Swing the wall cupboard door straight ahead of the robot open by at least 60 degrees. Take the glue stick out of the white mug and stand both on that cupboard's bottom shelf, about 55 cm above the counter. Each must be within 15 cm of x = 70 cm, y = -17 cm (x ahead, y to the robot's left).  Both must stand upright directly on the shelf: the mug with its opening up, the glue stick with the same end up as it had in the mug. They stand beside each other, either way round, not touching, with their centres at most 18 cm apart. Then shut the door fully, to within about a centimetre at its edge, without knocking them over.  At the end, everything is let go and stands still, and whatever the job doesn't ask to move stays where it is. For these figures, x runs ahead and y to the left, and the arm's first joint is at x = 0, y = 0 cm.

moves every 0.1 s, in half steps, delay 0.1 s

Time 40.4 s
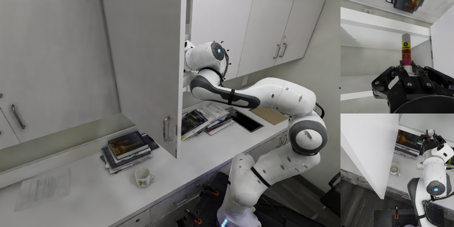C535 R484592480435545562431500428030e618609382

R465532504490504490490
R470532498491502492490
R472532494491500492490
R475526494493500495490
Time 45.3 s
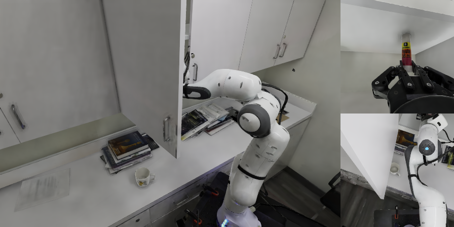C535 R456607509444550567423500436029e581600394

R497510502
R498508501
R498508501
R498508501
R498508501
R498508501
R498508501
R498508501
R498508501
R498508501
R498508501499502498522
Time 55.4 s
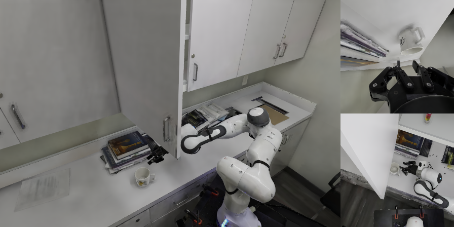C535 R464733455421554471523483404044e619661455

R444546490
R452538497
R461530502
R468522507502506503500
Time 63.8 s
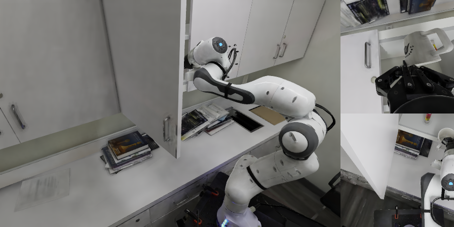C535 R509600505459555572410486459009e609605374

R437498595504508505491
R439496591504508505491
R438498592502508506491
R438498592502508506491
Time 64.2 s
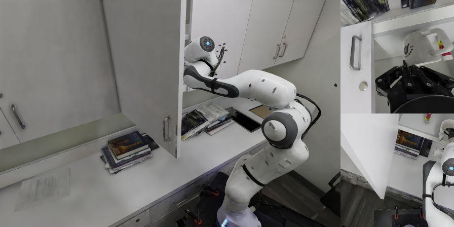C535 R502602516461556573408486462009e599601381

R439496588505506506491
R452492565505504506491
R458500553504504505491
R462504542504504505491
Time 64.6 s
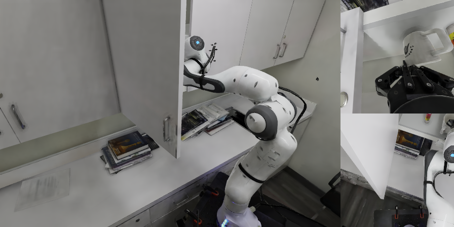C535 R495604528464556575407486465009e588600389

R466506537504502505491
R470506533503502508491
R475502527503502508491
R481504518505500506491
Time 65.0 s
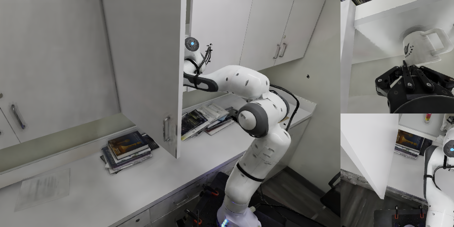C535 R492607533465556575407486467009e583600393

R485504510505500506491
R487508505504500505491
R490510503502500506491
R490514503502500506491
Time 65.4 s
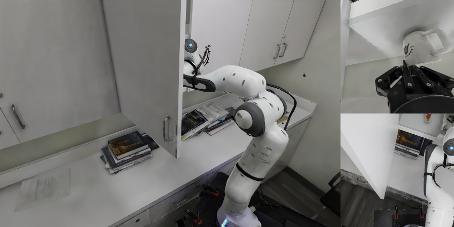C535 R490608535465556575407486467009e581600395

R491512502504500505491
R493510501505500506491
R493508498504500505491
R495508497
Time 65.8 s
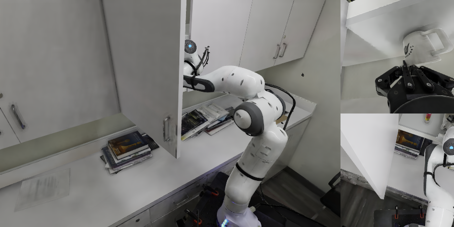C535 R490609536465556575407486467009e581600395

R496508495
R498508497
R498508497
R499508496
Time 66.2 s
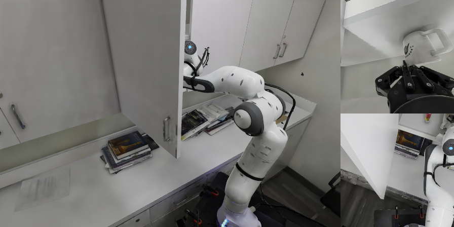C535 R489609536465554576407485467009e581600395

R501508494
R499508493
R501508492
R501508492
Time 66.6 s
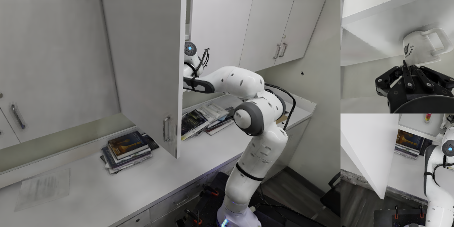C535 R489609536464553577407485467009e581600395

R502508493
R501508494
R502508496
R500508497
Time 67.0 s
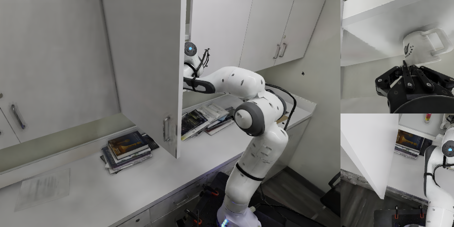C535 R489609536464553577407484467009e581600395

R502508499
R502508499
R500508500
R500508500499498498528
R500508500499498498528
R500508500499498498527
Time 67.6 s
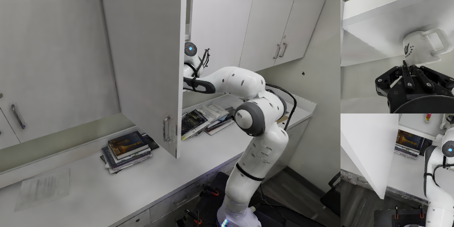C535 R489610536464553576407484467014e582600395

R501498502500500500518
R502490503500500500509
R502488503
R502488503
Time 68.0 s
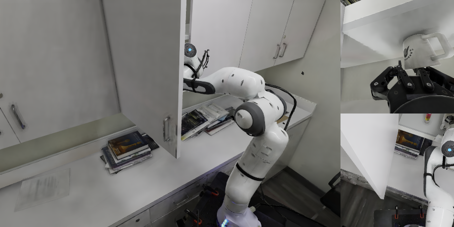C535 R489612535464554576407485467037e582600395

R502488503
R501488502
R500490503
R500492503
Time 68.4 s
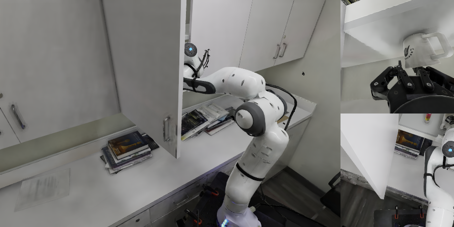C535 R489611535464554576407485467037e582600395

R497494502
R508462478
R520432454
R518436455
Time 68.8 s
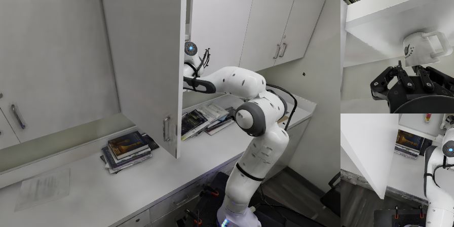C535 R490609535464555576407484467037e583600394

R514454463
R508482481
R502500493
R497508500
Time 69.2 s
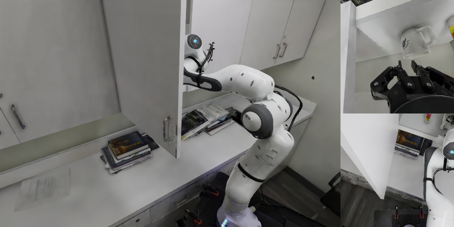C535 R493601530463554575407483467037e586599391

R497508500
R497506500
R497504500
hold
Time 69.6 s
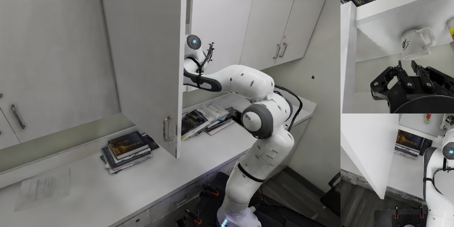C535 R492602529464555576407485466037e586599391

hold
hold
hold
hold
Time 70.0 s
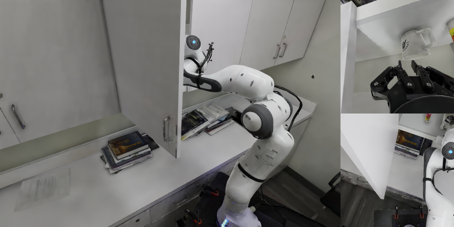C535 R492602529464555576407485466037e586599391

R516494478502498496500
R531488453503494490500
R547482427502490486500
R547486430500490487500
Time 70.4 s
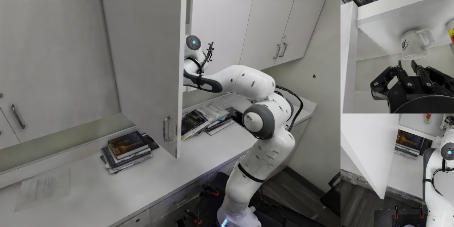C535 R493601527465554576407487466037e588600390

R554488420499490486500
R555492414499488483500
R557494407500488480500
R546498423499488483500
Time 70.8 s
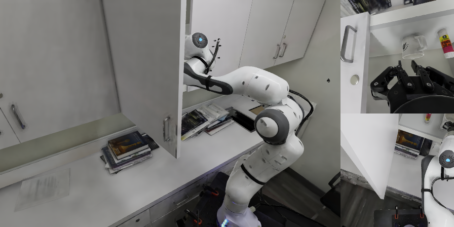C535 R499598517465556575408492463037e596601384

R545500419499490486500
R545502414499492488500
R544504404499494488500
R538504422500496490500
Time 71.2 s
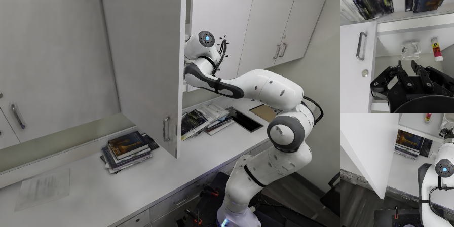C535 R503596506465557574409496460037e603603378

R538504419499498493494
R539506416501500494494
R538508406499502496495
R534508423
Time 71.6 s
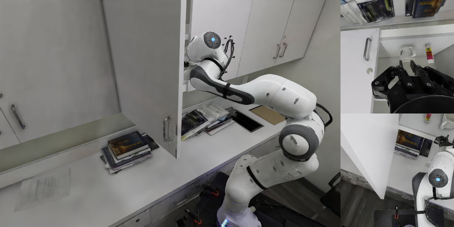C535 R507595495466558574409499458031e610606371

R534508420
R537508418499504498500
R538508409499506498500
R533506426
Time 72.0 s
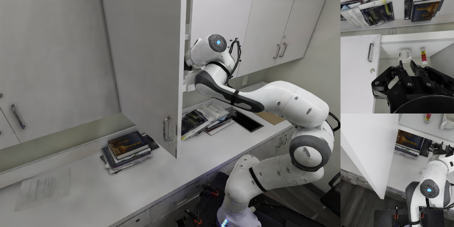C535 R510595483466558574409500459031e615610365

R534506423499504498493
R537506420499504498493
R538508412499506498495
R532508427
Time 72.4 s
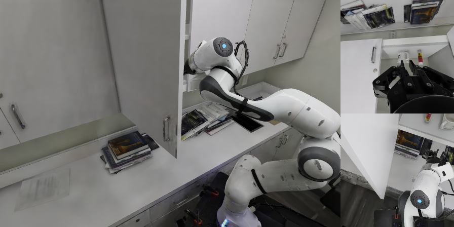C535 R513595471468558575408500461023e620614359

R532508424
R532508421
R532508411494504499500
R526508426494502499500e516534459
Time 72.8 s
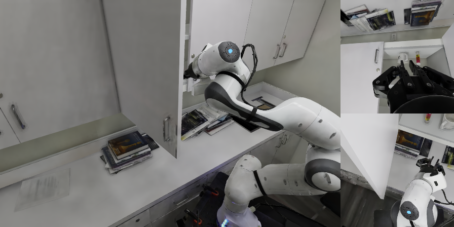C535 R516594461470557576407501462024e623618355

R527508421496502501494
R528508419496502501494
R531508410494504499495
R526508426
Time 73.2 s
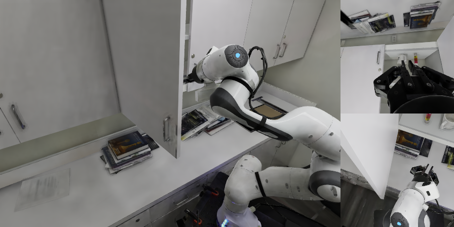C535 R519594448471557577407501464018e627624349

R527506421
R527506418496502501500
R528506409496502501500
R523506426
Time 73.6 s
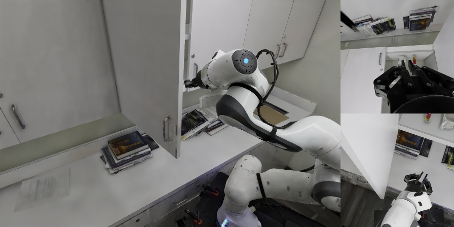C535 R522594437472557577406501466018e629629346

R524504420494502499493
R526504416493502501493
R526502406493502501495
R521498423
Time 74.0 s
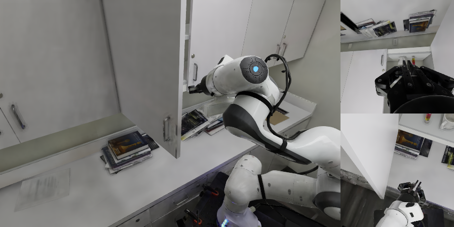C535 R526595426474557578405501468011e631633342

R521496420
R522496414494500499500
R524496405494502499500
R518496420494500499500
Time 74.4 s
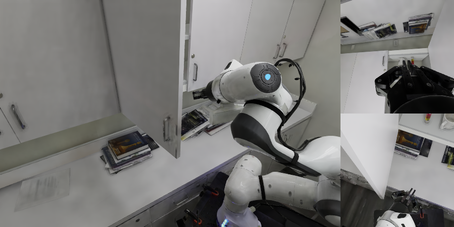C535 R529594414475556579405501469011e632637340

R519496417494500499493
R522498414493500501493
R524498405492500499495
R520496421493500501500
